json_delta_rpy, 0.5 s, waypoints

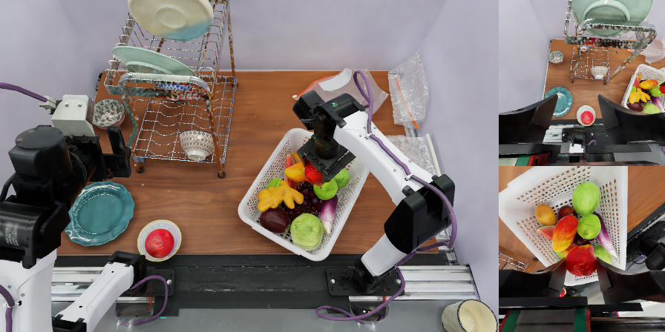R 250 -173 180, 14 -22 -97, -76 -64 3, 58. L 185 295 388, 91 0 -42, -1 -100 -1, 86. Camera -171 13 954, 49 -1 -87, 0 -100 1

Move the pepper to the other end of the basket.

{"right": {"position": {"x": 78.3, "y": 9.3, "z": 0.1}, "rotation": {"roll": -3.2, "pitch": -3.9, "yaw": 25.4}, "grip": 0.21}}
